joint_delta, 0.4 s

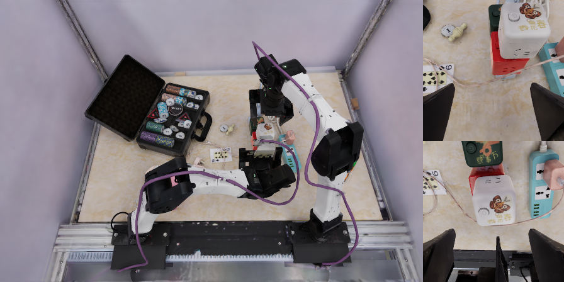R joints 25 112 114 -80 5 24, 348 -146 195, 19 2 -98, 0 -100 -2, 88. L joints -76 118 81 -13 -69 -49, 254 -108 133, 96 -1 -29, 0 -100 3, 88. Camera -173 22 982, 49 3 -87, 0 -100 -4

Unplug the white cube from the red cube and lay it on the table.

R506499513481510490500 L490592584428474441500
